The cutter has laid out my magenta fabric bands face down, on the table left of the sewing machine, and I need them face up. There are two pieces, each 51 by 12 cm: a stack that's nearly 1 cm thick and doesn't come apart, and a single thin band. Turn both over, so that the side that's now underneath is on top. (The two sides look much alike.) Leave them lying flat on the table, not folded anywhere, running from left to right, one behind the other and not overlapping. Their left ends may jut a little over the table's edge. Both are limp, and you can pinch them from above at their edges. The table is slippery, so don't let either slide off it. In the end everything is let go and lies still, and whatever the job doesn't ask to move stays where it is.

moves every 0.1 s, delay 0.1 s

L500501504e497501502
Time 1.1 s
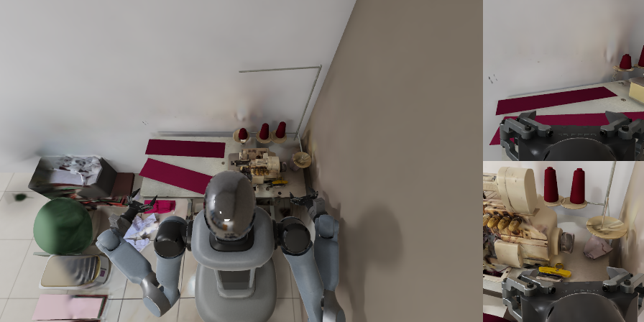C561 R581802374481557580597497525103e577756226 L382802372535526590593500463104e424786248

L501505516502502498500e490502508
L502510532504503495500e478505518
L501516545504503493500e470505526
L501522553504504493500e463504533
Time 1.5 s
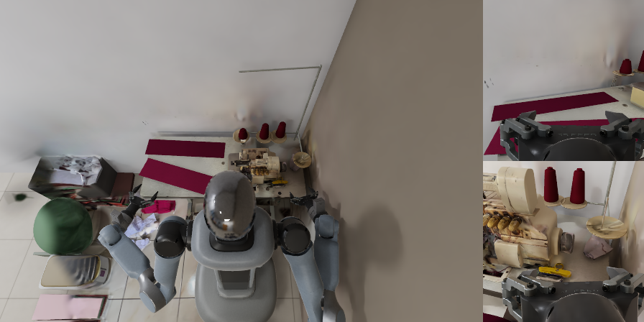C561 R581802374481557580597497525103e577756226 L383805383540520590592497460104e417786254

L498527558502504494500e458500539
L493534558500502495500e456496542
L484537554498500497500e455490543
L474541547495498500500e456485543
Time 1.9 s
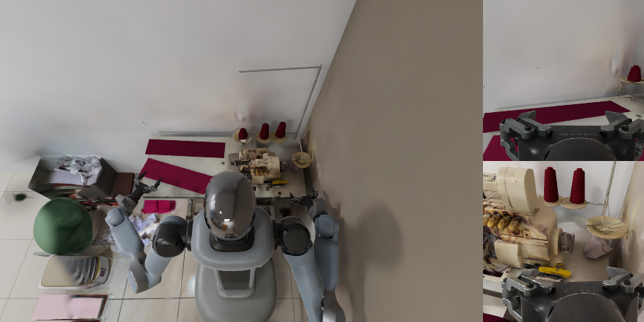C561 R581802374481557580597497525103e577756226 L380816407544515588590493456104e400784270

L461539539494495503500e459481540
L451535529494493505500e464478536
L444530519494492507500e469477531
L443522512494492508500e475479525
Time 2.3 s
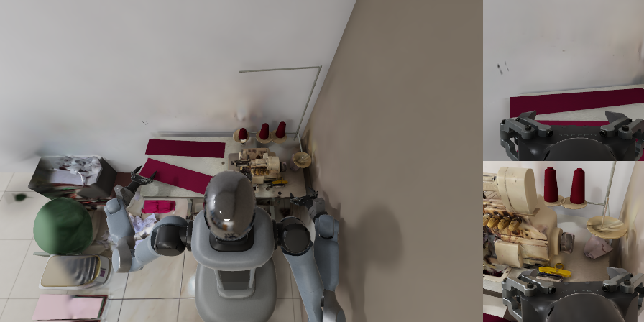C561 R581802374481557580597497525103e577756226 L358829421534525591594497466104e383776284

L452514506496494506500e482483518
L470507502498496504500e489489511
L487505499498498502500e496496503
L498502499
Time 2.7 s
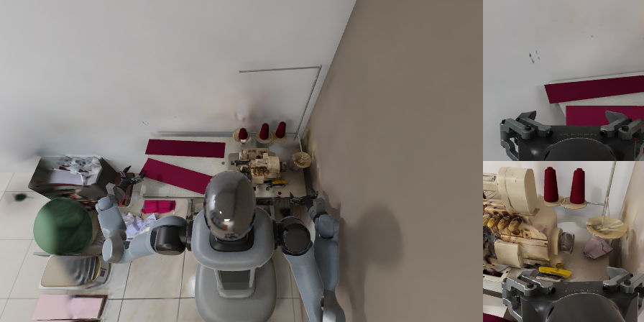C561 R581802374481557580597497525103e577756226 L347832422528530591596501471104e378771289

hold
hold
hold
L502510506500500500460
L503517512500500500460
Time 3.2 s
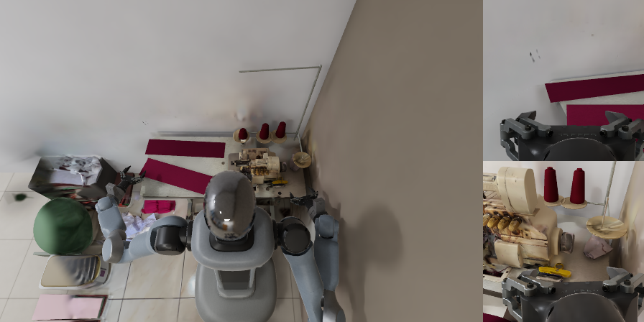C561 R581802374481557580597497525103e577756226 L347833423528530591596501471095e378772291

L504519512500500499460
L500511506500499499473
L499509505500499500486
L501509506500500500494
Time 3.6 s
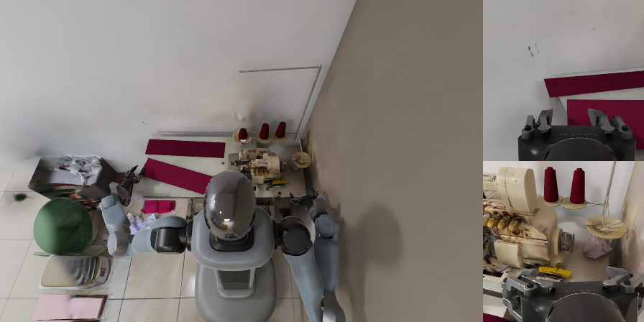C561 R581802374481557580597497525103e577756226 L348838426528530591596501471051e381774298

L502509506
L501508505
L500507504
L501507504
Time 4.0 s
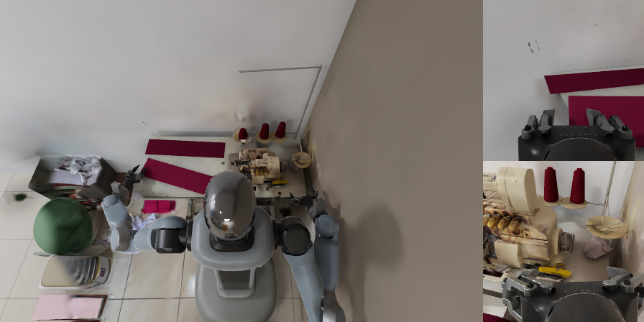C561 R581802374481557580597497525103e577756226 L349841429528529591596500471050e382775302

L501507504
L502507504
L501505502
L501504499
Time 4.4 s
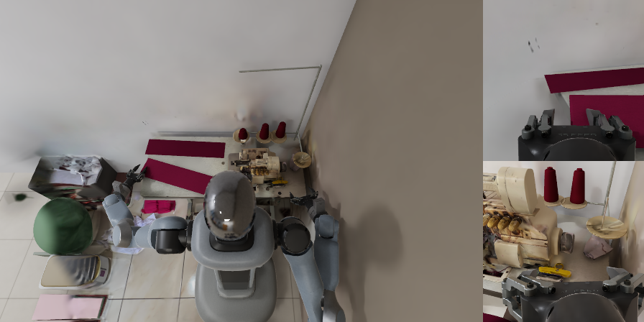C561 R581802374481557580597497525103e577756226 L349843431528529592596500471050e383775306

L501504498
L501503498
L501503498
L501503498
L501503499
L501503499
L501503499
L501502499
L501502499
L501502499
L501502499
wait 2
L501500499500500500460
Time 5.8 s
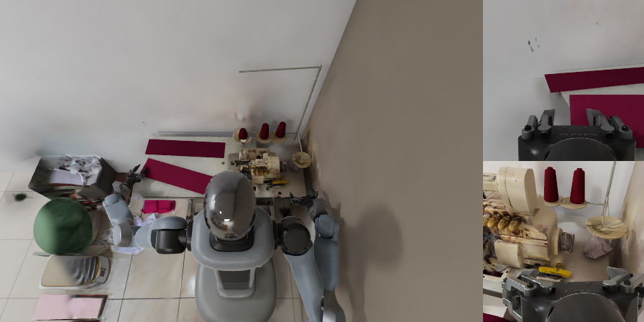C561 R581802374481557580597497525103e577756226 L349843430528529592596500471050e383776306

L501499499500500500460
L498499500500499500461
L496500500499499500478
L500501499499500500490
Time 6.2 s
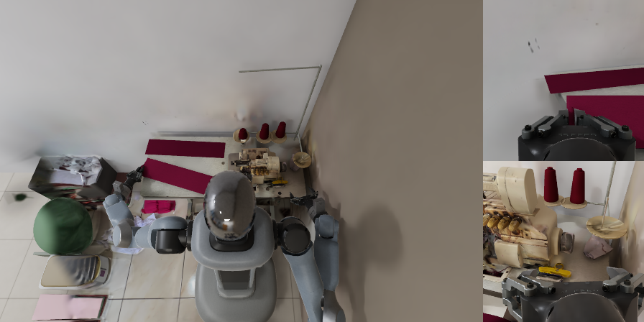C561 R581802374481557580597497525103e577756226 L349843430528529592596500471010e382776304

L500500499500500500491
L498476498501500502491
L495451497501500504491
L495432500503499506491
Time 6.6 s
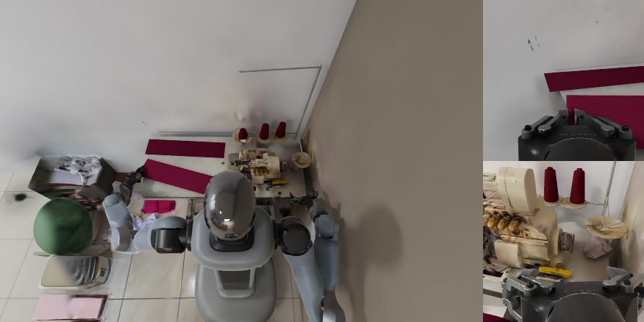C561 R581802374481557580597497525103e577756226 L347835427525533591596503473010e379772294

L498423506506498506491
L502427503505497506491
L501429502505496506491
L504451504505499503491
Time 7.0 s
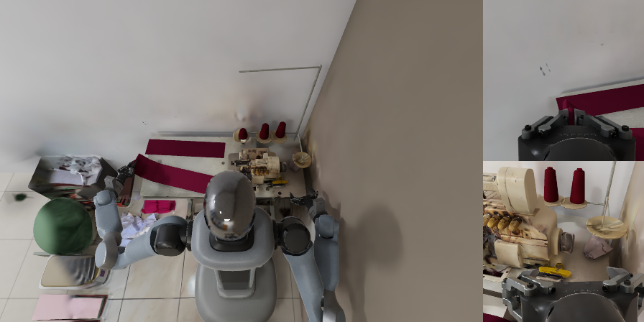C561 R581802374481557580597497525103e577756226 L345811427517531593597512478010e374765281

L506476505503501501491
L502491503
L500489504
L499488505
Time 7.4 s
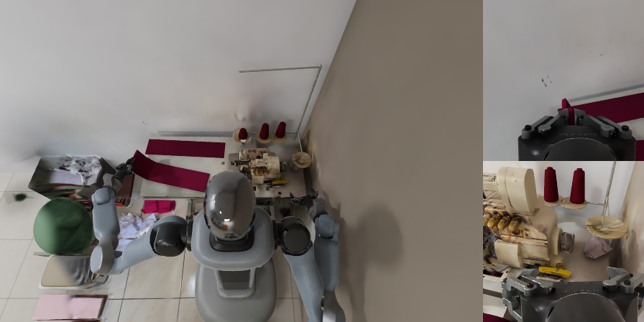C561 R581802374481557580597497525103e577756226 L346810426518531593597512478010e373763278

L499488505
L499491504
L499494503
L499496502
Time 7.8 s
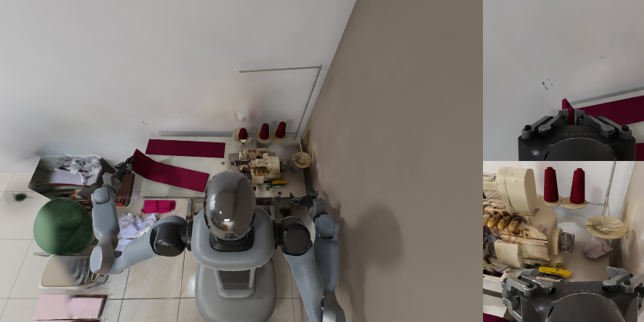C561 R581802374481557580597497525103e577756226 L346808427518530594597512478010e373763278

L500498501
hold
hold
hold
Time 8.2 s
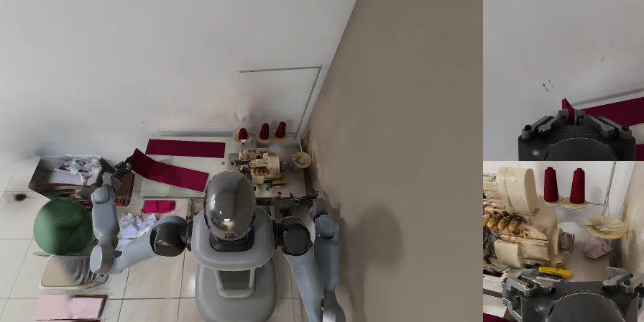C561 R581802374481557580597497525103e577756226 L346807428518530594597512478010e373762277

hold
L498476497501498502491
L495452494503496504491
L498439493504496505491
L500441491503496505491
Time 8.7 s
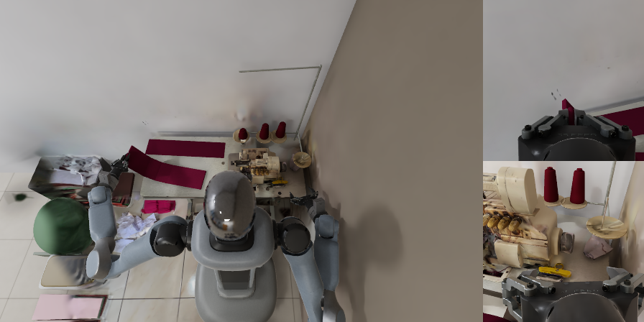C561 R581802374481557580597497525103e577756226 L343788425510527596597518485010e373759270

L501443489503496505491
L500442488504496505491
L500444486504496505491
L498443486503496505491
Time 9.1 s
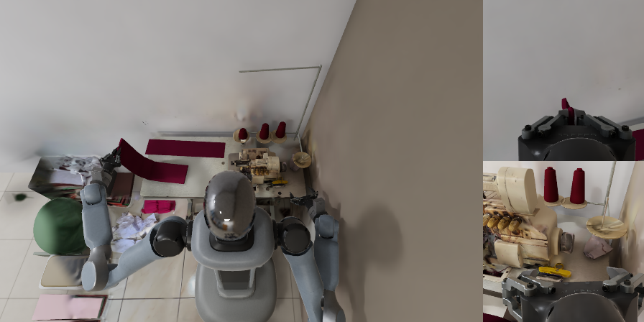C561 R581802374481557580597497525103e577756226 L342768420502523597597525492010e374756263

L498443486503496505491
L498442487503495505491
L498443488502496505491
L498442489501497505491
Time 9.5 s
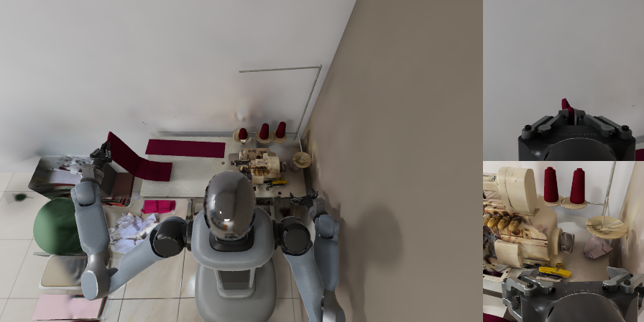C561 R581802374481557580597497525103e577756226 L340744415494520598595531500010e375755260

L503444490501498505491
L509446491501499505491
L522473494e497489494
L533497497e503493487
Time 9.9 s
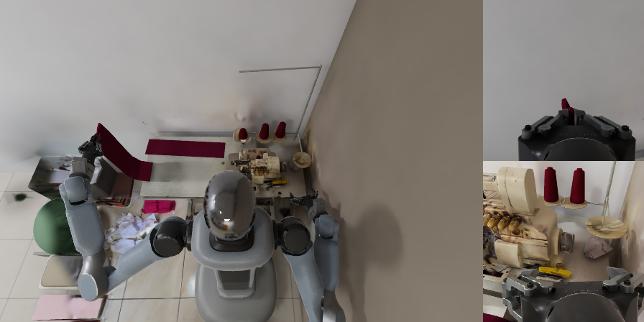C561 R581802374481557580597497525103e577756226 L344725411490518598593536503010e374753259

L531511497
L529515499499501499491
L528522501
L531526501499501498491e505495487
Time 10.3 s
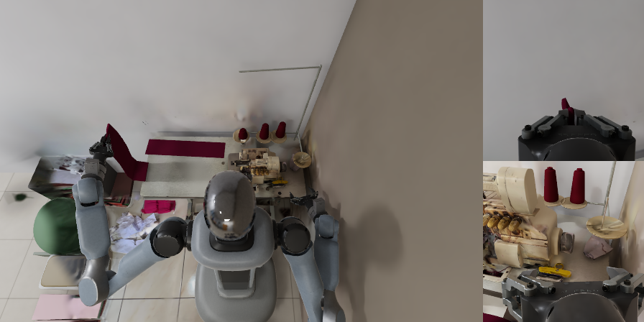C561 R581802374481557580597497525103e577756226 L356732411490519598594535503010e376752255

L522516501e500489488
L523517501499501498491
L527520501
L533524501499502497491
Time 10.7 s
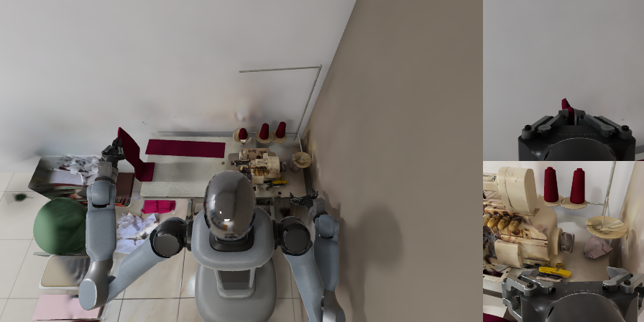C561 R581802374481557580597497525103e577756226 L364738412491519598595532503010e377751252

L523516501e500492494
L522515501500501498491e498489494
L527520501499500498491
L534523501499501497491
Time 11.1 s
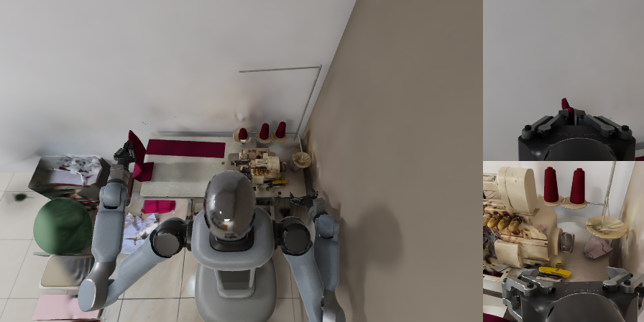C561 R581802374481557580597497525103e577756226 L373745413492520598596529502010e378750250

L524515501
L523514501499501498491
L527518502499500497491e495495504
L534521503499501497491e493494506
